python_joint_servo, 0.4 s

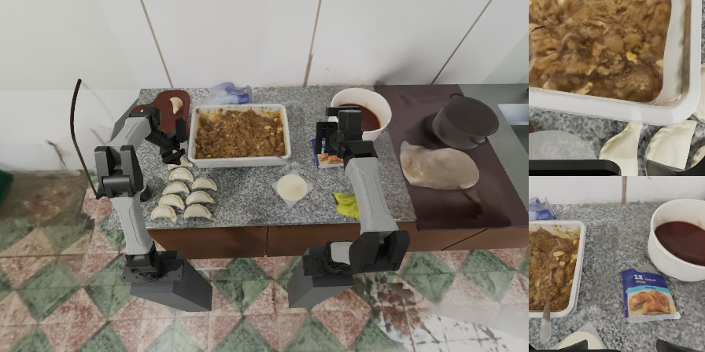R joints 1 72 72 -41 -1 1, 339 -296 234, 75 3 -66, 2 -100 -2, 73. L joints 1 125 101 -60 31 81, 439 266 48, 10 -51 -85, -99 -16 -2, 67. Camera -199 -46 992, 49 -3 -87, -4 -100 2
right.servo_j([0.014, 1.263, 1.254, -0.713, -0.014, 0.015])
right.gripper.move(0.073)
left.servo_j([0.024, 2.182, 1.760, -1.044, 0.544, 1.411])
left.gripper.move(0.067)

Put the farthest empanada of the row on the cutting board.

left.servo_j([0.068, 2.184, 1.692, -0.953, 0.650, 1.439])
